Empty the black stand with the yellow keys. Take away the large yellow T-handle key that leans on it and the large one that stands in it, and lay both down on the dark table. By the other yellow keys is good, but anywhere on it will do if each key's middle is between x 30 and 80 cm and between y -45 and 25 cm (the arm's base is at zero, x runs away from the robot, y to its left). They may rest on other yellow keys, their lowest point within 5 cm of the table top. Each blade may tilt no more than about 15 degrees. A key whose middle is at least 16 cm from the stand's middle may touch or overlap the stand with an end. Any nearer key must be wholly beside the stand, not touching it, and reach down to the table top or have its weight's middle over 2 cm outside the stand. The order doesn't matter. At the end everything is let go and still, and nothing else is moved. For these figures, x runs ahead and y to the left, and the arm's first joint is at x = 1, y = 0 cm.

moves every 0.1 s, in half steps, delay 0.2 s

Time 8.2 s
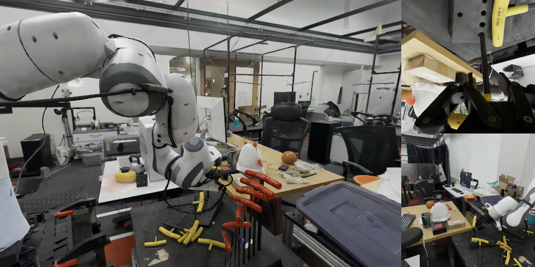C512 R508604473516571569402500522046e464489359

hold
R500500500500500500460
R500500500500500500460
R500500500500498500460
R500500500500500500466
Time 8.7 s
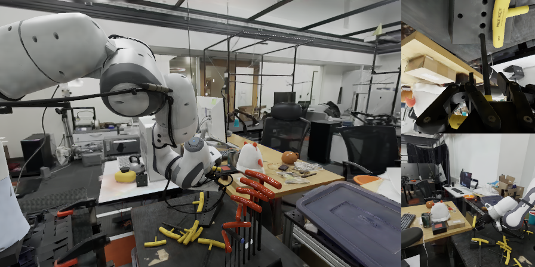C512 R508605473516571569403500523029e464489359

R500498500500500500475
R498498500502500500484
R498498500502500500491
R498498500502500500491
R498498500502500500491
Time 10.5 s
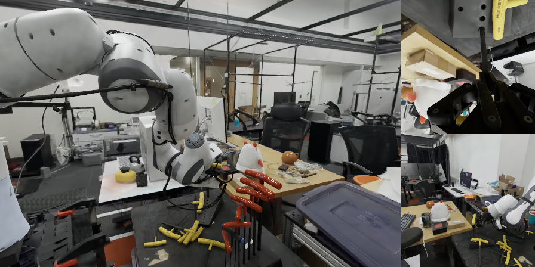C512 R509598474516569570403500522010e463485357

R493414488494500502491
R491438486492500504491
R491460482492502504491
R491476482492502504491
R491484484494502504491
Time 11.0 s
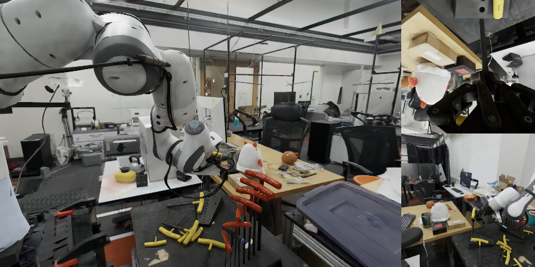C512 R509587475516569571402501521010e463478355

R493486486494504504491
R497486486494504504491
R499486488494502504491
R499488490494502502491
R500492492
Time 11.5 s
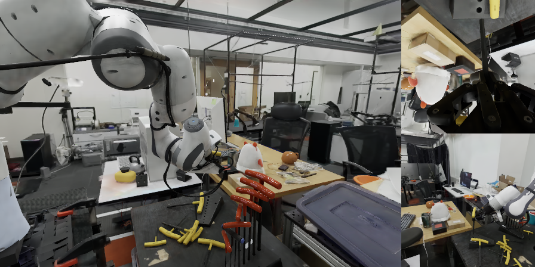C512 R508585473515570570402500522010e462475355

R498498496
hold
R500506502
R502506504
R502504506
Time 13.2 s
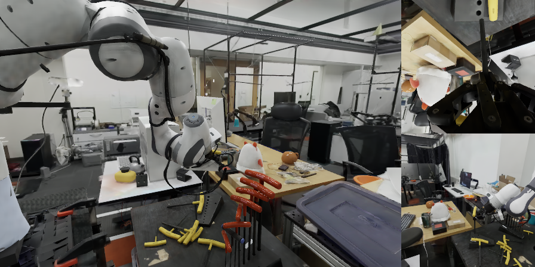C512 R506586472514574566402499522010e460470357

R415502452451494517491
R411496443447494517491
R408494435445494517491
R408496429443494517491
R410502429443494515491
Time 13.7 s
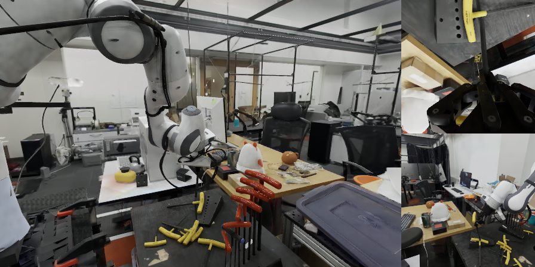C512 R492590469501590544402492518010e455461363

R410508429445494513491
R414518432444494509491
R416526434444494507491
R423534438444494505491
R431540444444494503491
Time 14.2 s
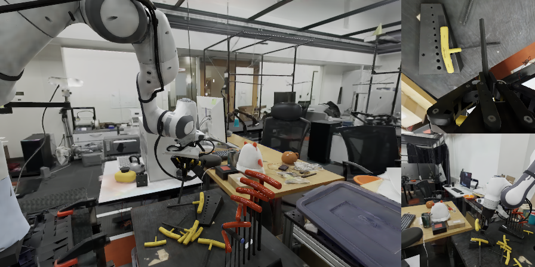C512 R477594461492599514402490517010e449454371

R437544449444496501491
R439548453446496499491
R440554457446494501491
R440562457446494501491
R440568459446494501491
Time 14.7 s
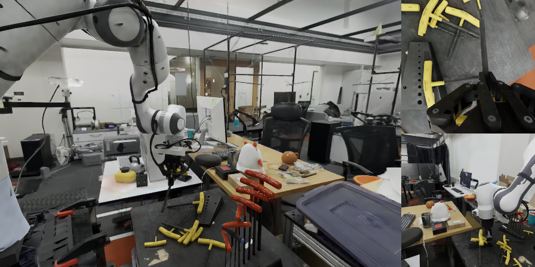C512 R461603452491597476401494516010e441457387

R442570459444494501491
R442572461444494503491
R444572461446496503491
R450578467452496503491
R458580470458498502491
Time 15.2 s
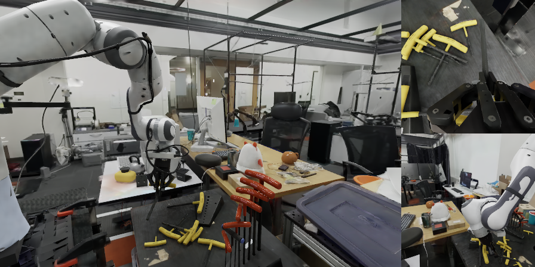C512 R448614445492583445401499512010e436470400

R473568475468500502491
R485562481476502503491
R493552484484502503491
R499544486488502503491
R499536484490502503491
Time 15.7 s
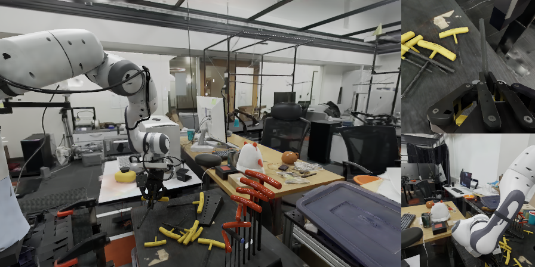C512 R443626443493574433401501511010e431485409

R499530484490502503491
R497526484490502505491
R495522484490500505491
R495522484490500505491
R495522482490500505491
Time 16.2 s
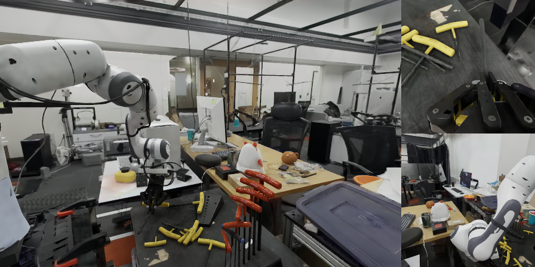C512 R443631443493573432401501512010e430492410

R495518482492500504491
R497512482492500504491
R497506482492500504491
R497502482494500504491
R497502480494498504491
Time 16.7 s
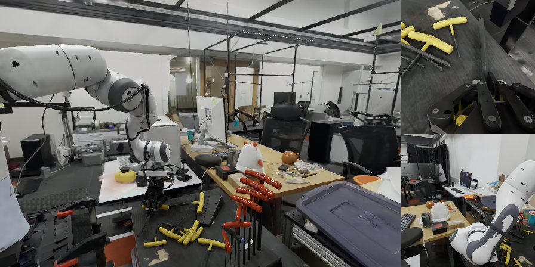C512 R443634443493572431401502512010e429495411

R497500480494498504491
R497502482494498504491
R497502488496500504491
R498500494
hold
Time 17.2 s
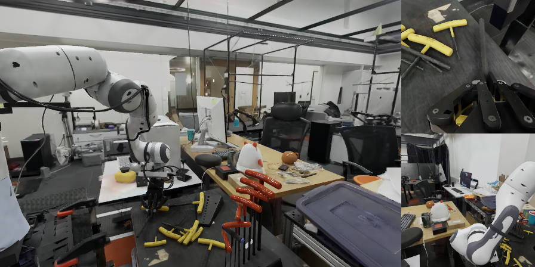C512 R443634441492571430401501512010e429496411

hold
hold
hold
hold
R500500500500500500537
R500500500500500500537
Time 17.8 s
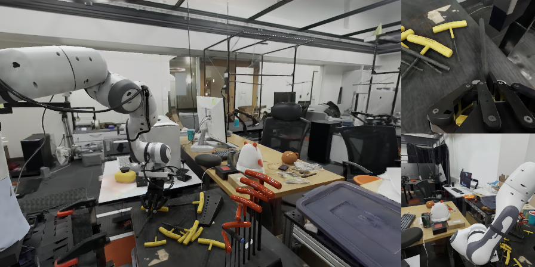C512 R443634441492570429401500512010e429496411

R500500500500500500535
R500502500500500500526
R498502500500500500518
R498502500500500500509
hold
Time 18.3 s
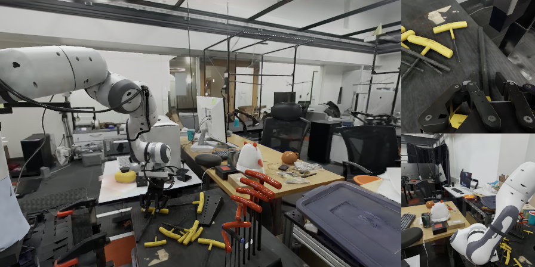C512 R443633441492570429401500512046e429496411

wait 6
R504486504502502500500
R508472504504504498500
R521434509508516494500
R533400510509526487500
R555386513517546479500
R569384512520560471500
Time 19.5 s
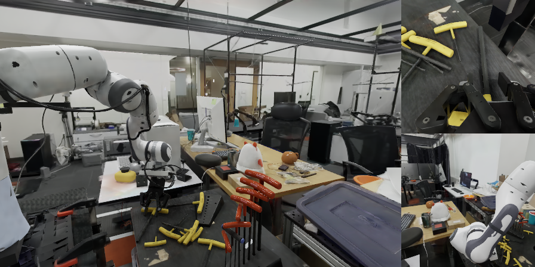C512 R445630443490572431401502516046e431492409

R581406514526574465500
R587428511530584460500
R589444511530588458500
R589452511530590458500
R589454513530592456500
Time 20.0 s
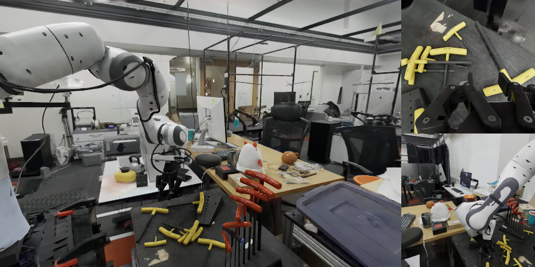C512 R462614450479585452420513559046e438477402

R589450515528592456500
R589448515528592456500
R589446515528592456500
R583448512528588460500
R577450508526584463500
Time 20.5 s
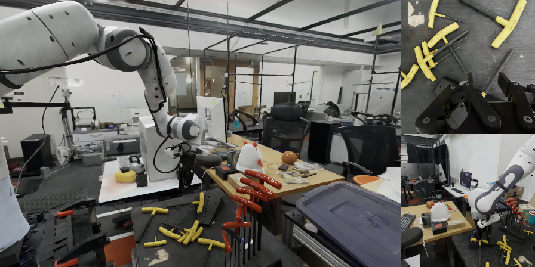C512 R482608458484597482470512595046e442467394

R554458501520566471500
R536464494515550479500
R514472491507532488500
R501478488504518492500
R495482486502510494500
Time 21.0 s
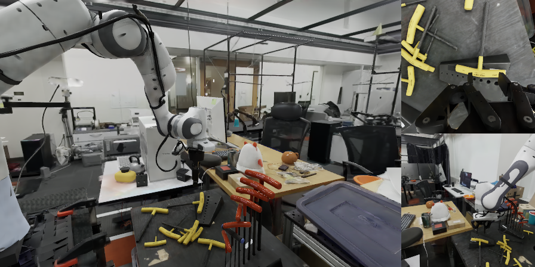C512 R494603461497600499509501600046e441461392

R493484484500508496500
R493486484500506496500
R495484484500506496500
R495486486
R493490488
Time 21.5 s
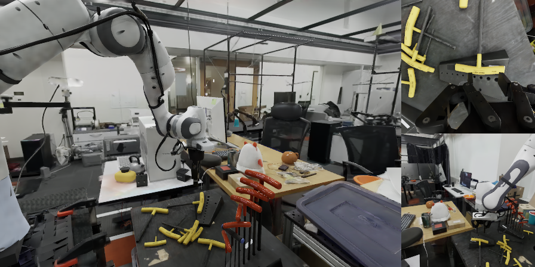C512 R494602461499600500513500599046e440459392

R496494492
R496500496
hold
R500504502
R502504504
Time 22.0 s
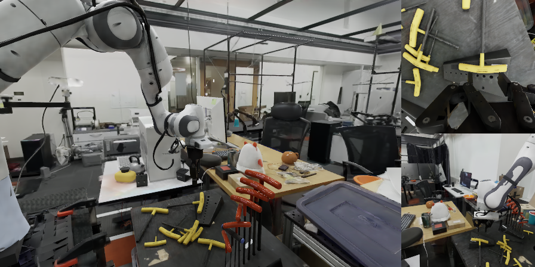C512 R493601459500600500515500599046e439457391

R504504504
R504504504
R504504504
R504504504
R504504504
R504504504
R496520506504498500500
R488536507510498499500
R476564507516496499500
R462584506522494499500
R462582502520494501500
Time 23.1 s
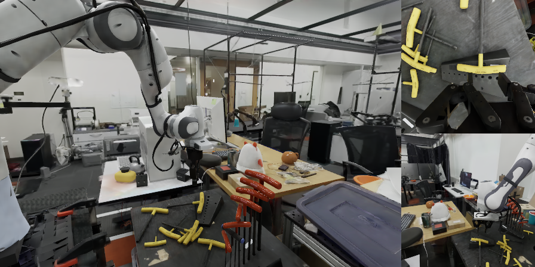C512 R493604460501600503515497599046e439459392

R462586504520494501500
R468578508518494501500
R472572509516494501500
R480550509512494503500
R487542511510494503500
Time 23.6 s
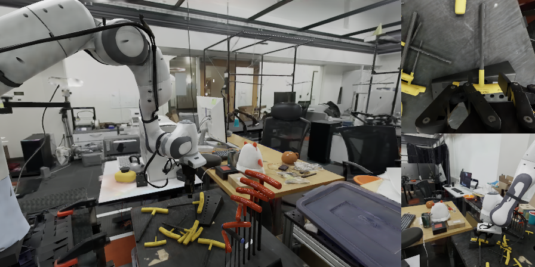C512 R487620461503599514513486598046e442467393

R495536514508496504500
R499534516506496502500
R499534516506496502500
R497532516506496502500
R497528516506496502500
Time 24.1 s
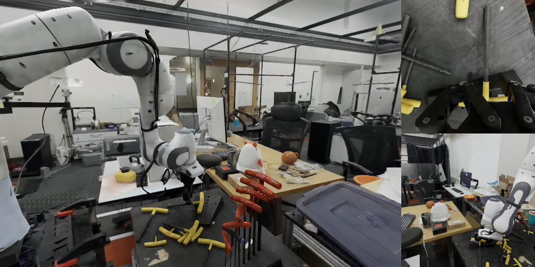C512 R485626461503599517512483598046e444473394

R497526516504496502500
R497524514504496502500
R497524514504496502500
R497520514504496502500
R497514512504496502500
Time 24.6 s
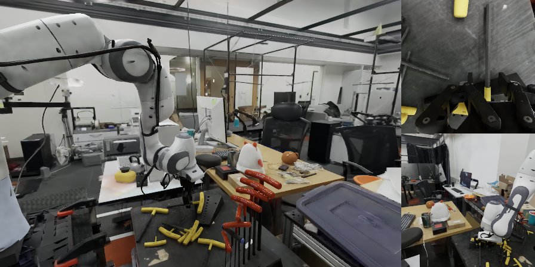C512 R485631462503598518512482598046e445477394

R497510512504496502500
R497506512504496502500
R497504510
R497504510
R496504506
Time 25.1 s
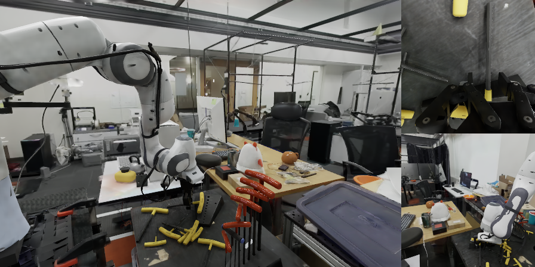C512 R485632463503598518512482598046e445479394

R498504504
hold
hold
hold
hold
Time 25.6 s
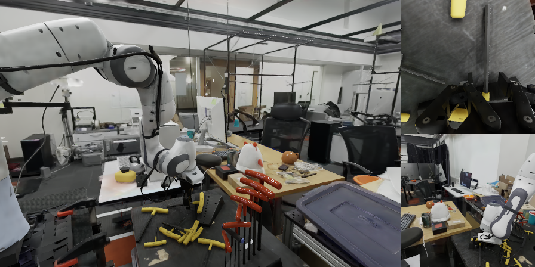C512 R485632463502598520511480597046e446480394

hold
R500498500500500500460
R500500498500500500460
R500500498500500500460
R500500498500500500466
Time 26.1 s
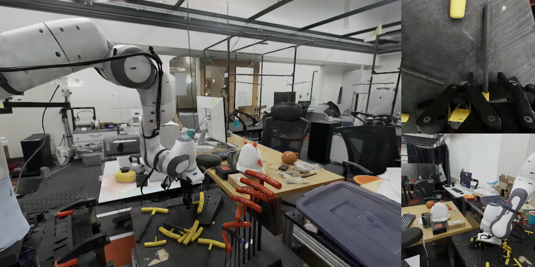C512 R485632464502598520511480597034e446480394

R500500498500500500475
R500500498500500500484
R500500498500500500492
R500500498500500500492
R500500498500500500492
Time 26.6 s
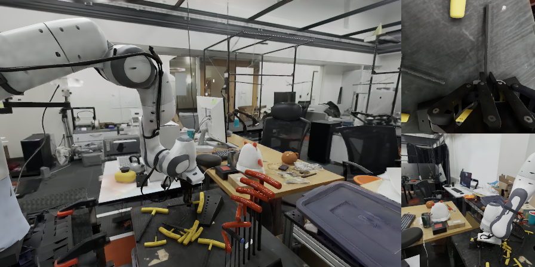C512 R485632464502598520511480597008e446479393

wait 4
R500476498
R500454498
R498414498
R496376498
R492390494
R485418487494498502492
R481452481492498502492
R481474481494500504492
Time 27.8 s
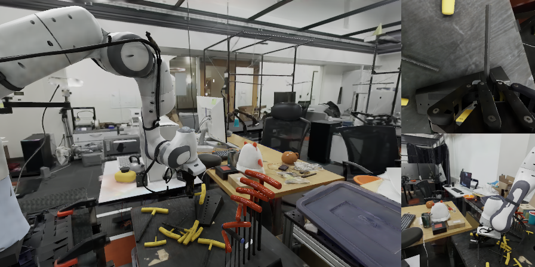C512 R487620466503597522510478597008e445472392

R483484485494500504492
R487484489494500502492
R492482492
R496484496
R498488498
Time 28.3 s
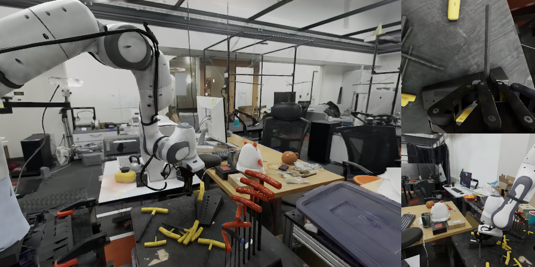C512 R485618464502598520510480597008e444468391

R498496500
hold
R500504500
R504506500
R506504500
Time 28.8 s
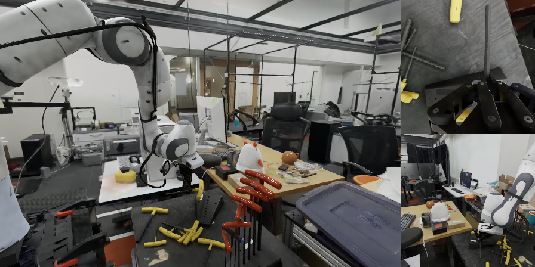C512 R484616463501598519510481598008e443465391

R506504502
R504504504
R502502504
R502502506
R502502504
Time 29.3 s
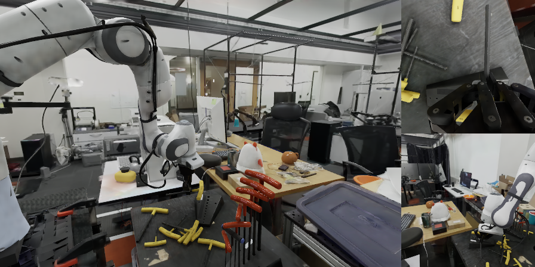C512 R485616463502598519510481598008e444465391

R504502504
R504502504
R499504474500504504492
R491504446498506506492
R486504419496508508492
R479502399497508510492
R476494393499508510492
R475486413500506508492
R472482417501504510492
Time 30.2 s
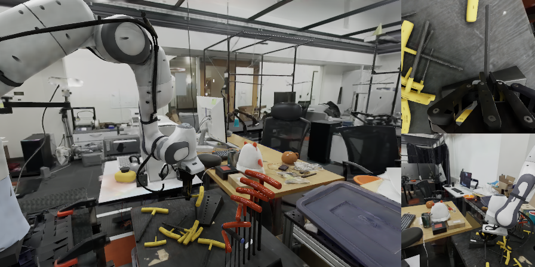C512 R484619449498599515518485597008e446464386

R468480418501504510492
R467480410501504510492
R470480425500502508492
R470482423501500510492
R470484420501502510492
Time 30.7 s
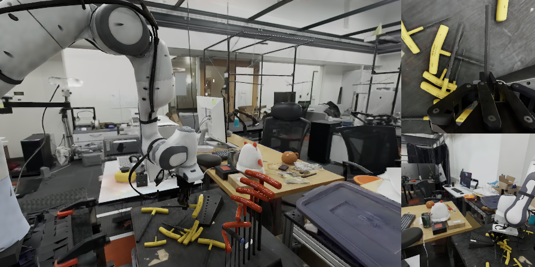C512 R482620435494599513524489596008e448461380

R467486412501502510492
R472486425500502508492
R472486425502502508492
R470488425503502510492
R470490418503502510492
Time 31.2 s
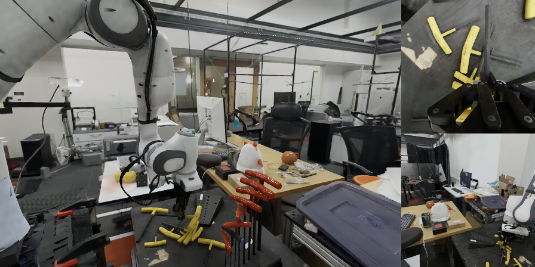C512 R479621418489599511530493595008e451458371

R472488431502502508492
R474488429502502508492
R472488427502502508492
R472490419501502510492
R474488433502502508492
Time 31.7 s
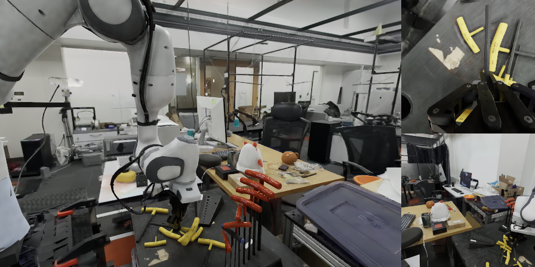C512 R475623403484598509535497594008e453457363

R474500431500502508492
R474508433500502508492
R477516435500500508492
R480512455502498506492
R484524471502498504492
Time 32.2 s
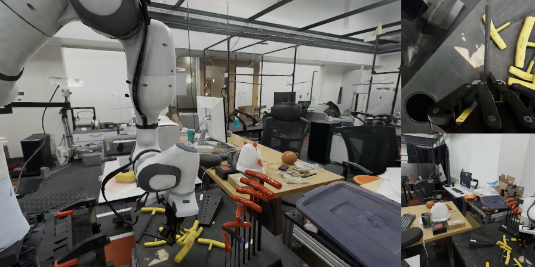C512 R473625389480598508539500592008e455457357

R485532485504496504492
R488536493504496504492
R494538496504496502492
R500536498504496500492
R502532498506496500492
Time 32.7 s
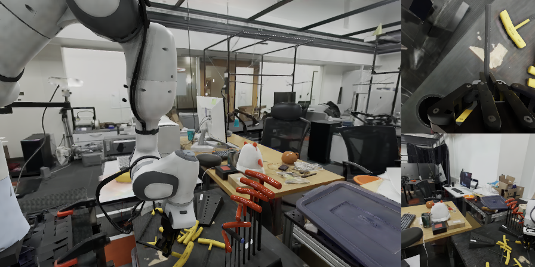C512 R470628385478597507540502592008e457460355

R502528500506496500492
R502526500506496500492
R502526500506496500492
R500522502506496500492
R500518504506496498492
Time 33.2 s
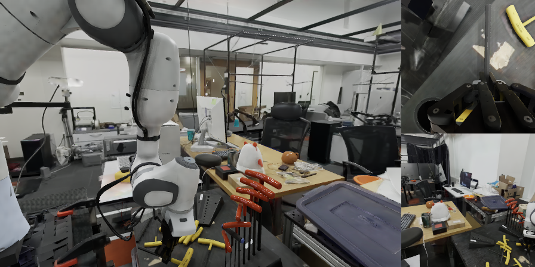C512 R470633384477597507541503591008e458463355

R500512504506496498492
R500508506506494498492
R502506506504494500492
R502506506504494500492
R500506504
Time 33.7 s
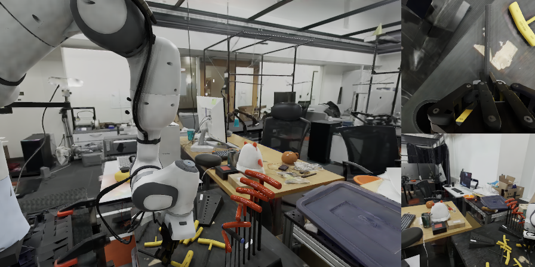C512 R471634384478597508540502592008e459465355

R498504504
R498502504
R498500504
R500498504
hold
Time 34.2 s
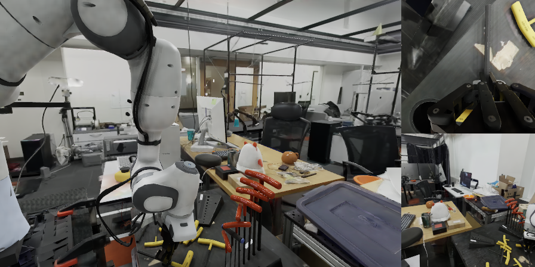C512 R470635384477597508538501592008e459466355

hold
R500500502500502500538
R500500500500502500538
R500500500500502500536
R498500498500500500527
